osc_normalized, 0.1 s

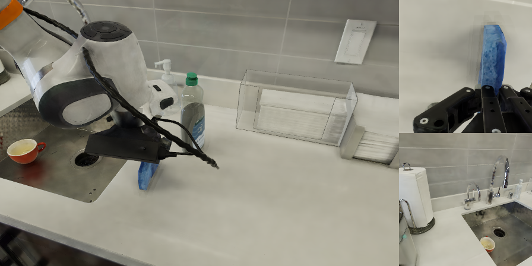R 486 -322 51, 23 3 -97, -12 99 1, 4. Camera 72 -582 494, 76 24 -60, 30 -95 -1

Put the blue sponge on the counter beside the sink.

[0.000, 0.000, 0.000, 0.000, 0.000, 0.000, 0.99]
